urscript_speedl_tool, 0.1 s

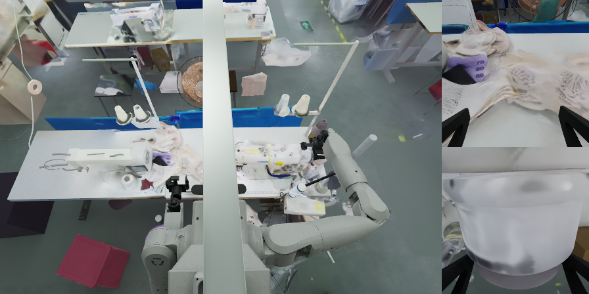R 556 1252 696, -1 100 8, 0 -8 100, 90. L -278 1337 567, -4 34 94, 100 2 3, 89. Camera 1471, -1 86 51, 100 1 0

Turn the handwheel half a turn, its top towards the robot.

speedl(in_tool([0.006, -0.019, -0.011, -0.67, -0.01, -0.01]), a=5) # right
rq_move(10) # right
speedl(in_tool([0.000, 0.000, 0.000, 0.00, 0.00, 0.00]), a=5) # left
rq_move(2) # left
